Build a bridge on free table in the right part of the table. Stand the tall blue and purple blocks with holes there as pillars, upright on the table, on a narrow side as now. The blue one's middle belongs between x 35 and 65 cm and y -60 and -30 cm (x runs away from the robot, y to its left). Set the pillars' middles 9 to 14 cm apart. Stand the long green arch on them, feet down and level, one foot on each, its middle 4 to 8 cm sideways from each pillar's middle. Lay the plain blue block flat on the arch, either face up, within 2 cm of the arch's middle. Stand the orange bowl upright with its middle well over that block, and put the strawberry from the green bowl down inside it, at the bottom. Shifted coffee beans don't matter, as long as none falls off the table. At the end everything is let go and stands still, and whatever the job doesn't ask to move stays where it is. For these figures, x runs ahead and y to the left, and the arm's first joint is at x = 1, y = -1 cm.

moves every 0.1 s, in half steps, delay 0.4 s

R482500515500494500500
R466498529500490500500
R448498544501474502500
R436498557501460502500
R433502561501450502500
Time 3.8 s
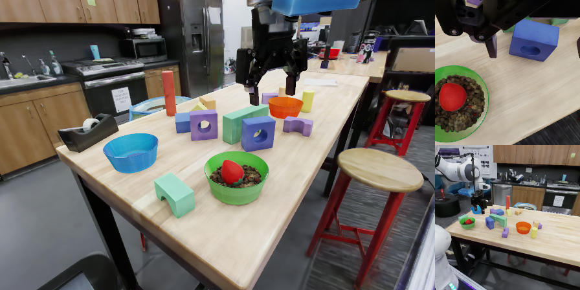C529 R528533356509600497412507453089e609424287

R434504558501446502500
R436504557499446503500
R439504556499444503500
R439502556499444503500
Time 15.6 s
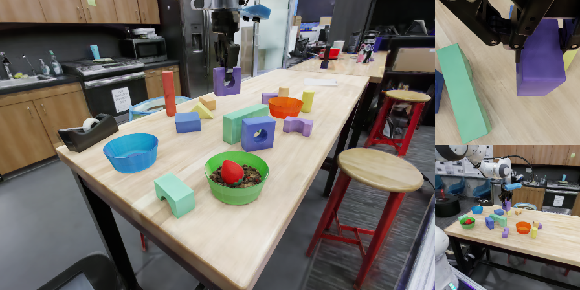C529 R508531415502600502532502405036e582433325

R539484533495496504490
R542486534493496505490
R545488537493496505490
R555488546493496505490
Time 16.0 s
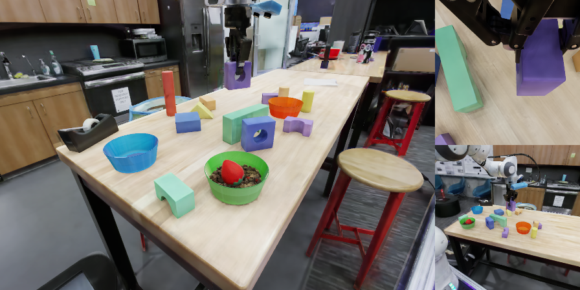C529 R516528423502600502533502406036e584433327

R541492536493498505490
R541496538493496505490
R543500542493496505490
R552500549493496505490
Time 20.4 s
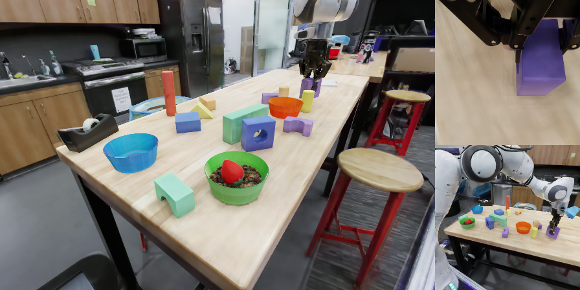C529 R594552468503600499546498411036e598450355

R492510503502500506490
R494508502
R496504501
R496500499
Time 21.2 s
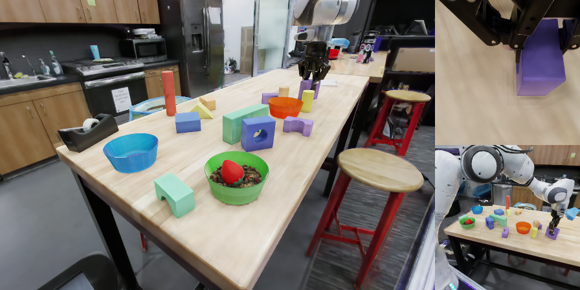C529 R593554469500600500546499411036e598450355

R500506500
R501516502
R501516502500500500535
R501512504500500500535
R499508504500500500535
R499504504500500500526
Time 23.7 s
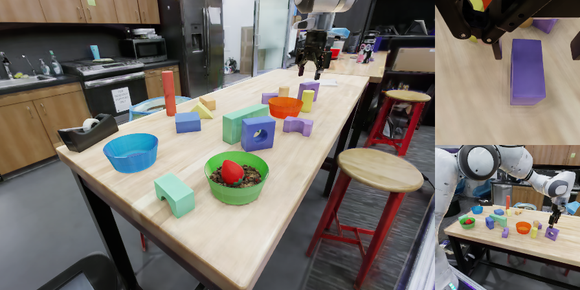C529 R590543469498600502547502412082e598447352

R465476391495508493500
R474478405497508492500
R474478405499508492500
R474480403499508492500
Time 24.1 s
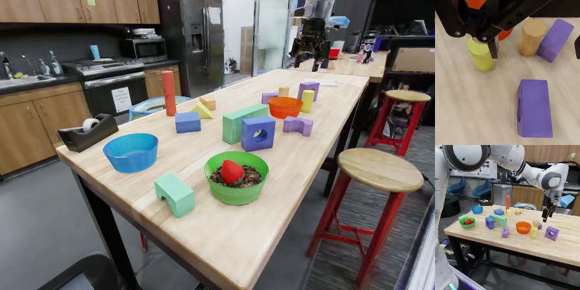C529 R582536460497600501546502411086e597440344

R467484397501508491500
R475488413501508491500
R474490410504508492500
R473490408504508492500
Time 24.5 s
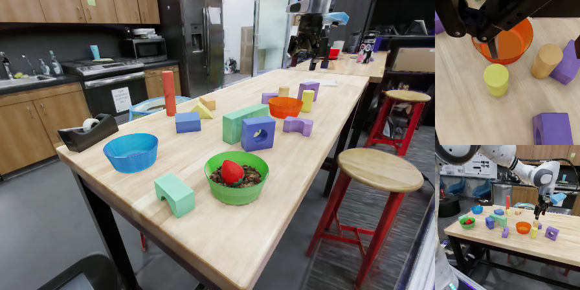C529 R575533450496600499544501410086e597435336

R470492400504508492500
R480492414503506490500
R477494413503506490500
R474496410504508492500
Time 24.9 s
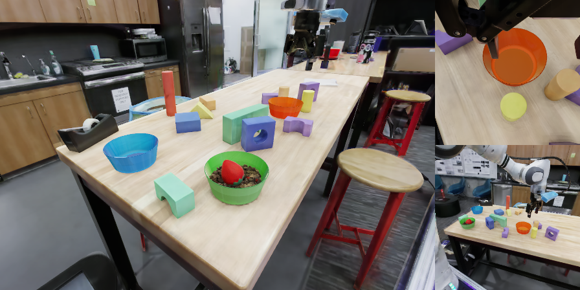C529 R568532439496600498542500409086e597431328

R469498403504508492500
R479498418504508492500
R478498416504508492500
R478500415504508492500
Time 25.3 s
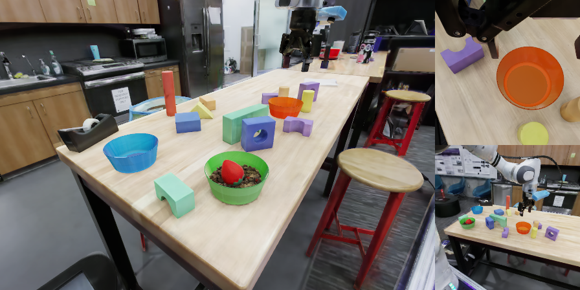C529 R562531429497600498540500408086e597428321

R472504406504508492500
R480502420504506494500
R479504418504508494500
R476504415504508494500
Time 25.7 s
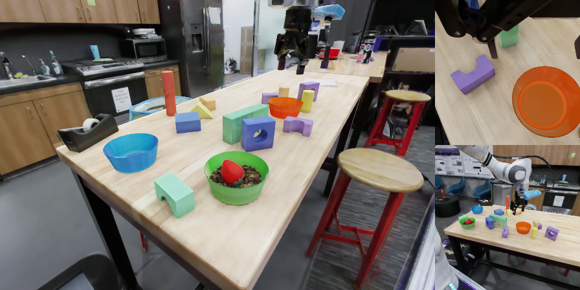C529 R555531419497600498537499407086e598426314

R469508407504508494500
R476506422504508494500
R475508420505508496500
R475510418505508496500
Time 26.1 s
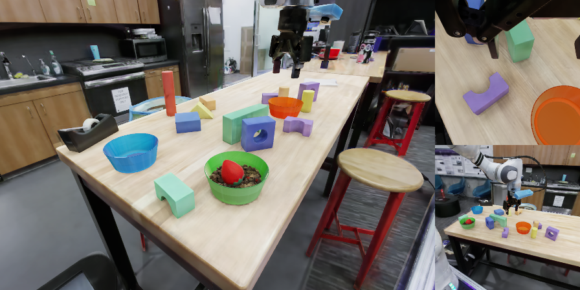C529 R548531409498600498536499407086e599425308

R469514409503510497500
R478512423503508497500
R476514422504508499500
R477514425502508499500
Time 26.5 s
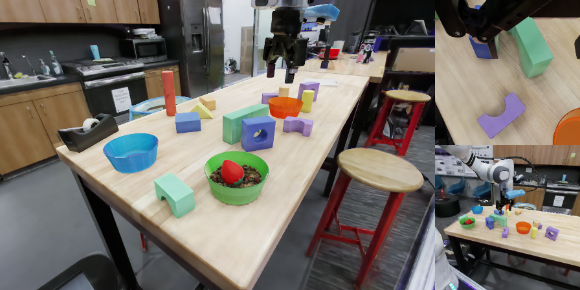C529 R542533399499600498534499406086e599424303

R477516425502508499500
R479516431502506499500
R486512443502506499500
R494514453502506499500
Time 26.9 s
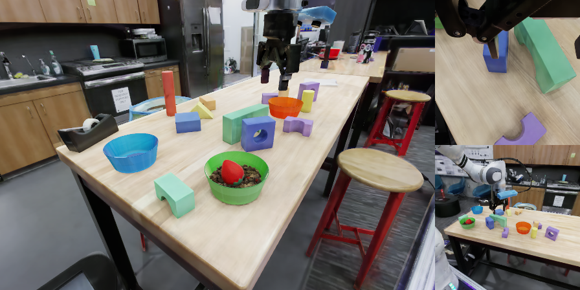C529 R536535389500600499532499405086e600424299

R498514460502506499500
R500516464502506499500
R500516466
R501514468
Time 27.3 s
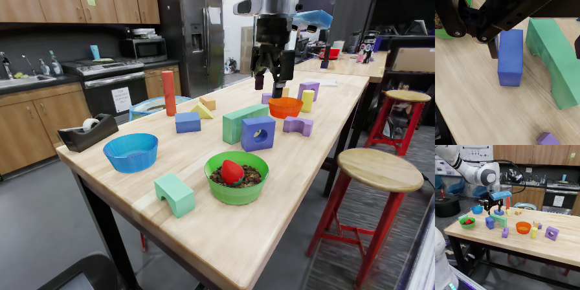C529 R531537381500600498531499405086e600424297

R502514470
R502514470
R502512471
R504508477
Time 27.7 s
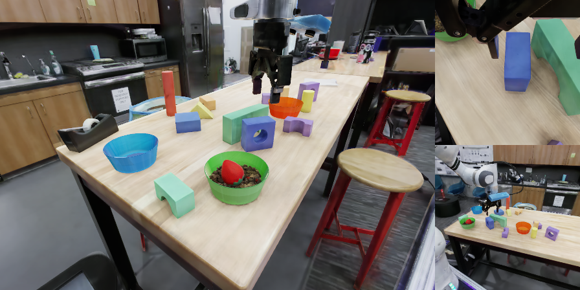C529 R529539378500600498531499405086e600424296

R508506480
R508504482
R509504484
R509504484
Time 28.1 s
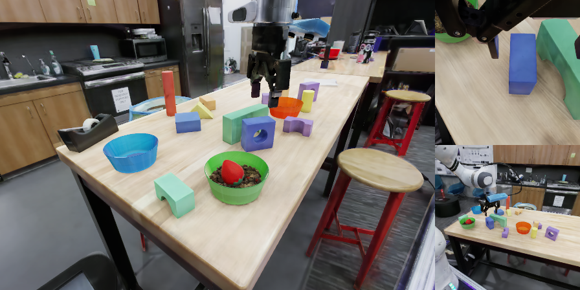C529 R528540376500600499531499405086e600424296

R508502487
R507498489
R507496495
R504496501
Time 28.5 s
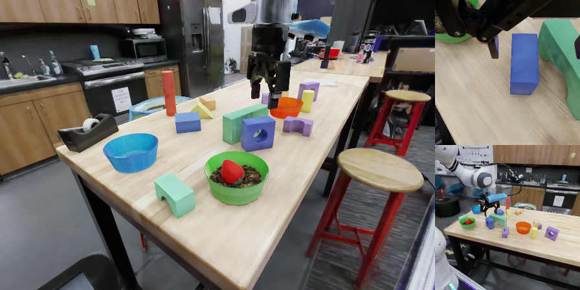C529 R528541376500600499530499405086e600424296

R503498503
hold
hold
hold
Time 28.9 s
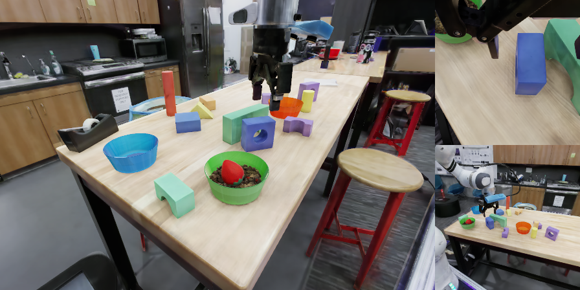C529 R528541374500600499529499404086e601424294

hold
hold
hold
hold
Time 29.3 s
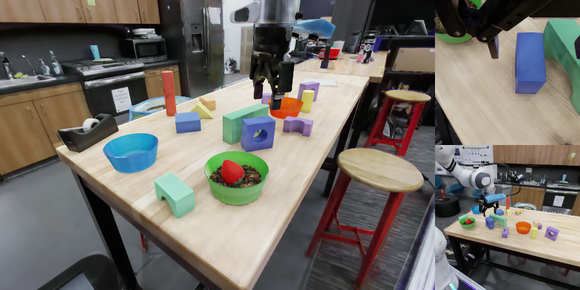C529 R529541374500600499528500404086e601424294

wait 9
R499516503502500499484
R499534503500502500484
R498560501500502500474
R501580497500504500484
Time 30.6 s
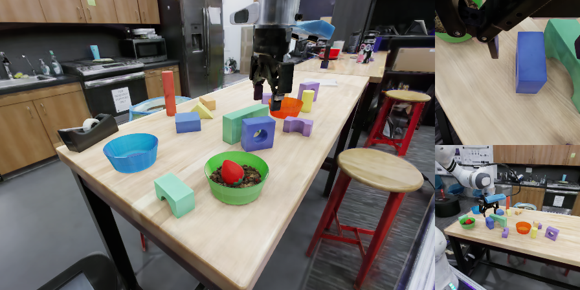C529 R529541374500600499529499404086e601424294

R503580497500504500487
R504570494499504498495
R502544495499504498460
R502522495502504499460
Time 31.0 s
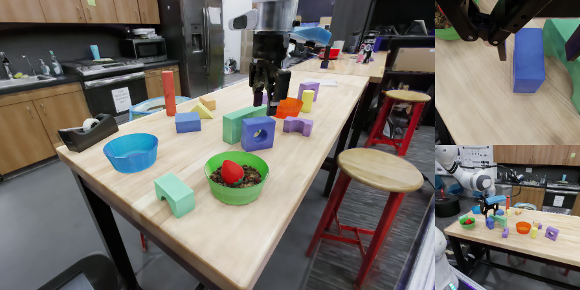C529 R528545375500600500529500404066e599424297

R501506496502504499460
R502500495503504501460
R502498493503504501465
R502498493502504499465
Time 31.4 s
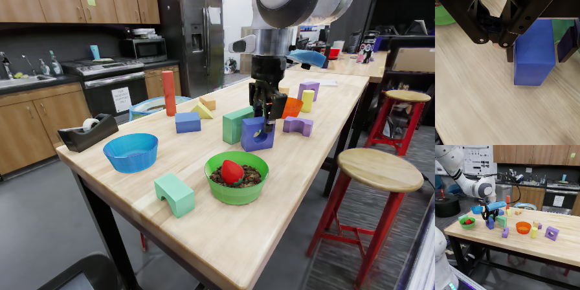C529 R529555375500600499529499404049e596425303

R504498492502502499465
R504498492
R504498494
R505496496
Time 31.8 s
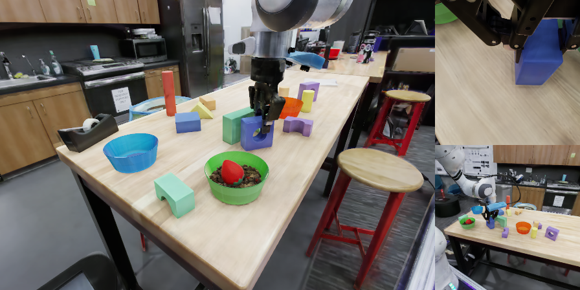C529 R528556375500600499528499404035e595425303

R506496498
R508476499
R513456500
R544434510
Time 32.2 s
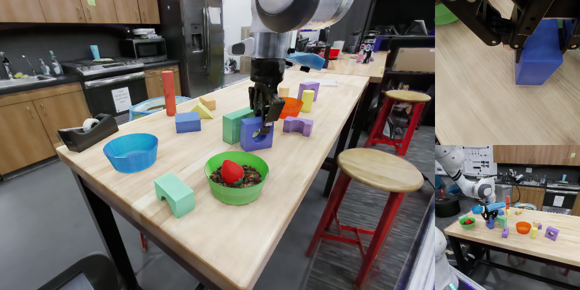C529 R528556375500600499528499404035e596425303

R574418518
R595424527497496499490
R603438533496494501490
R601454532496492501490
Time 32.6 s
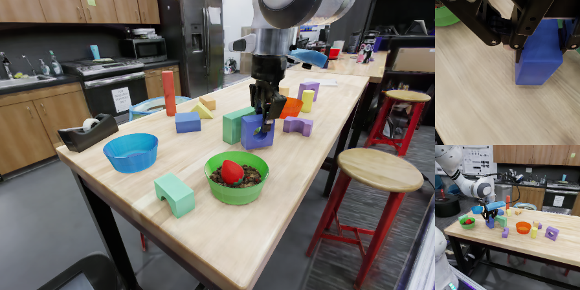C529 R529553374500600501527501404035e597425300

R573474520496494499490
R570480524496492499490
R572484529496490499490
R584482538496490499490
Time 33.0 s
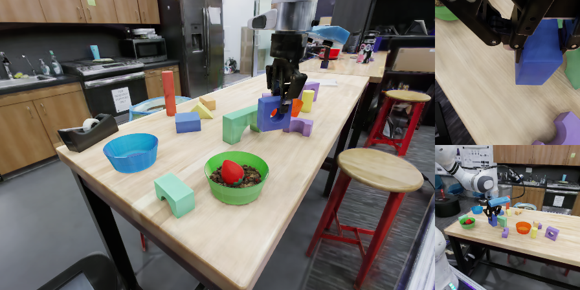C529 R541543379500600502527502404035e604424292

R568484531496492499490
R570486534496492499490
R571486538496490499490
R580486545496490499490
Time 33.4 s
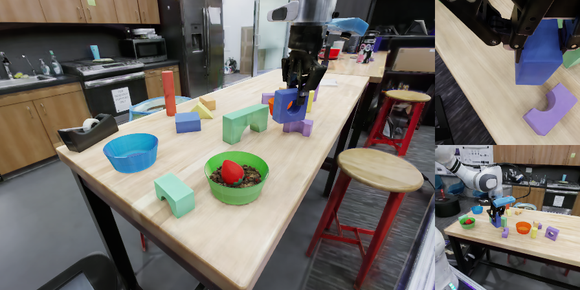C529 R551540383500600502529502404035e607424289

R565488538496490499490
R565488545494490500490
R563488552494490500490
R572488563493490498490
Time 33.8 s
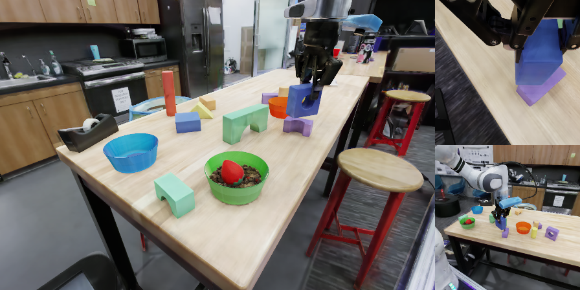C529 R561538389500600502531502405035e608424289

R558494555493492498490
R560500561493492498490
R561504567493490498490
R568506576493490498490
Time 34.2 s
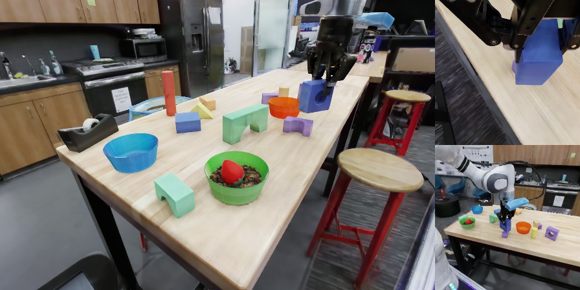C529 R571537394499600503534503406035e609424290

R555506565493492498490
R557508571493492498490
R558510577493490498490
R565512585493488498490
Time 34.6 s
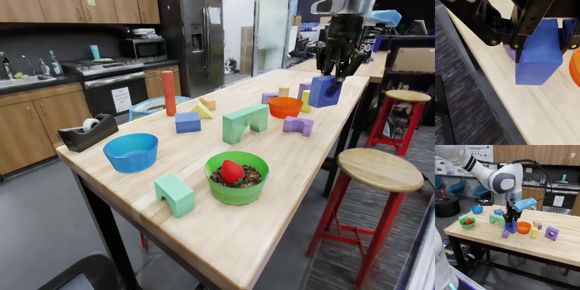C529 R580536401499600503536503407035e609424293

R554512572493490498490
R551516577493492498490
R551518582493492498490
R554520591494490500490
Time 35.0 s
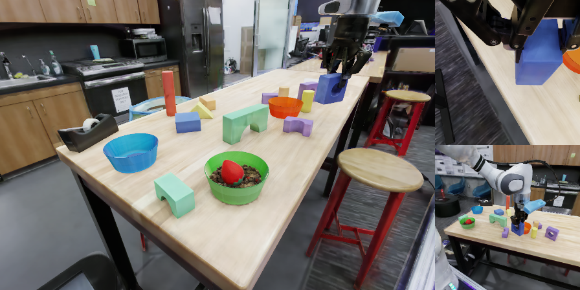C529 R588536409499600503538503408035e608424299

R544518575494492500490
R542524581492494503490
R539528586493494505490
R543530595493492505490
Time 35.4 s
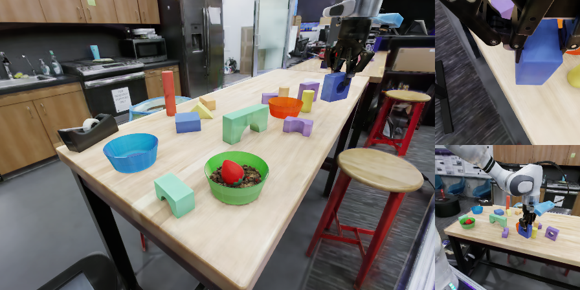C529 R595537418501600503541502409035e606425307

R535528579493494505490
R530536578493494505490
R525540574493496505490
R522542573493496505490
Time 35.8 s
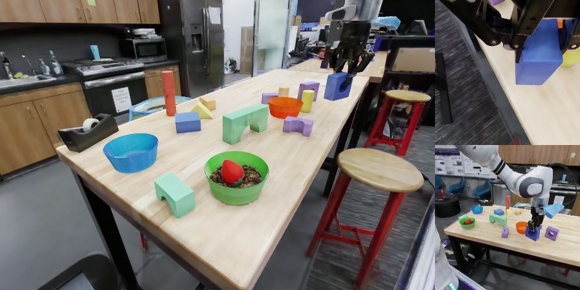C529 R602539428502600502543501410035e605426316

R520540567495496504490
R516532556495496504490
R511532543496496506490
R506532534496498506490
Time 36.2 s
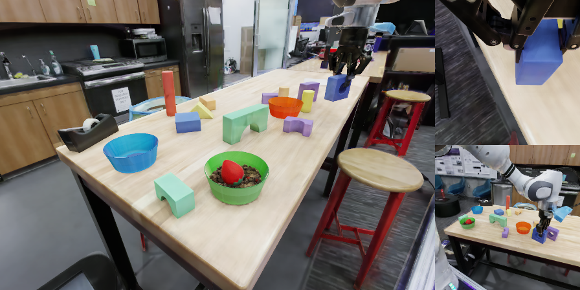C529 R607543437502600502545501410035e603430325

R503532526498498505490
R503532525498498505490
R503530525498498507490
R503530525498498507490
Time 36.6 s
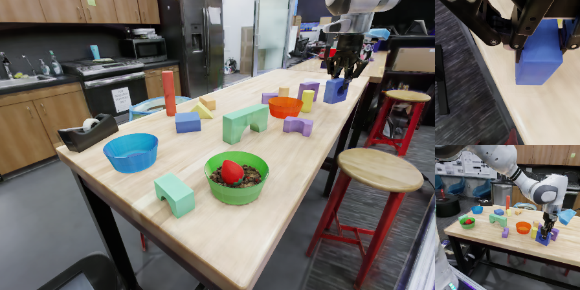C529 R609547442503600501545499411035e601433332

R503530526500498506490
R503526526500498506490
R503522525500496506490
R502516523500496506490
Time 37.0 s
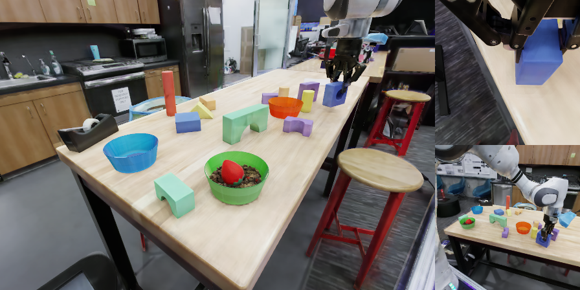C529 R609550442503600500545499411035e601434334

R501512521499498504490
R501512521
R499512522
R500512519
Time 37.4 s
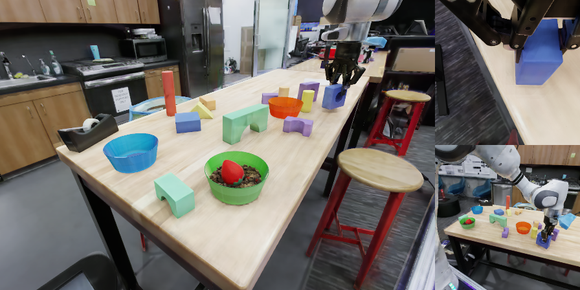C529 R609552443502600500545499411035e601435336

R502510512
R500504506
hold
R497496497
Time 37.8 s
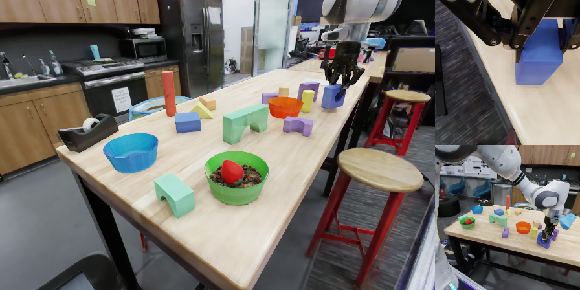C529 R609553444501600500545500411035e600435337

R498496494
R497496492
R497496492
R497496492
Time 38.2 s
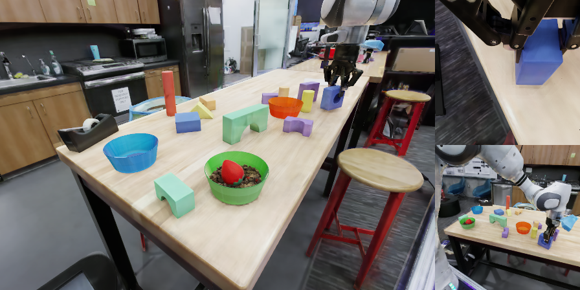C529 R610555446501600500546500411035e600437339

R500496494
R501496496
R501496496
R501496496
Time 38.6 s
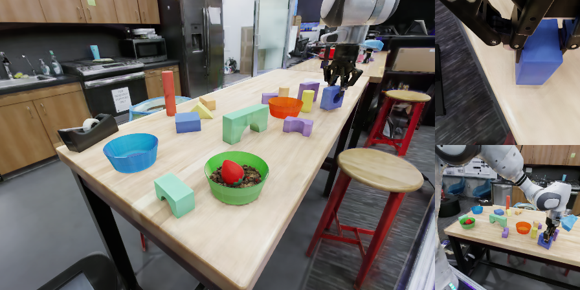C529 R610555446501600500546500411035e600437339

R501496496
R501496496
hold
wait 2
R499502496
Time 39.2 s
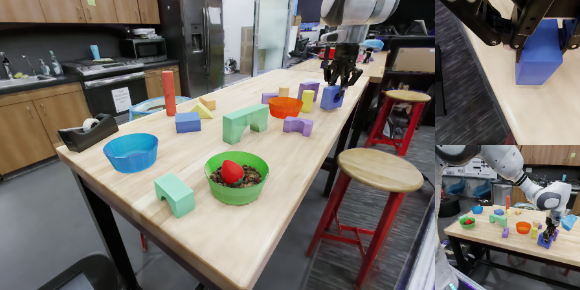C529 R609554446500600500546499411035e600437339

R499502498
hold
hold
hold
R501508502
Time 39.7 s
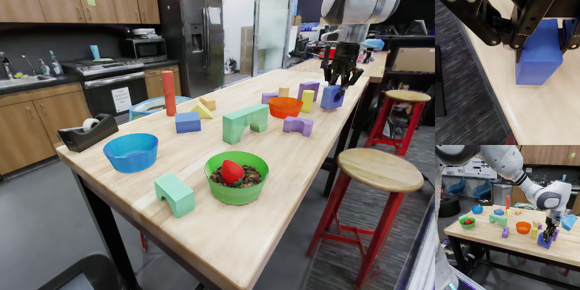C529 R610554446500600499546499411035e600436339

R499516504
R500516506500500500535
R501514508502500499535
R502512510502500499535
R504510511503500501527
R504510511503500501518
R502510512503500501508
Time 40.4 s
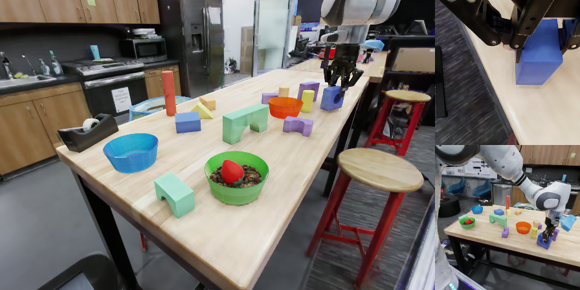C529 R609555445500600499546499411039e600436339

R502510512
R502510510
R500508506
R500504506
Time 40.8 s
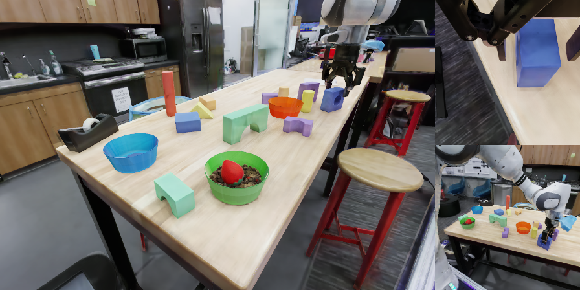C529 R609555445500600499545499411071e600436339

R499500504
R499498504
R499496504
R499474504
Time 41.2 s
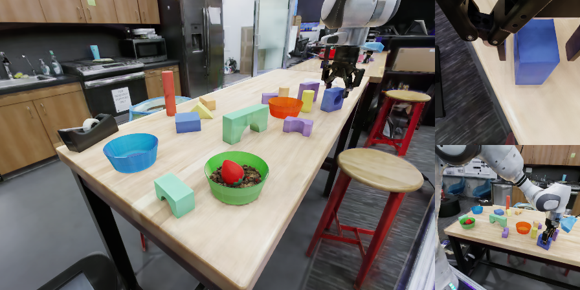C529 R610556446500600500546500411070e600437339

R501452502
R483430487497500499505
R466414470497500499505
R446418449497498499513
R432428435497498497509
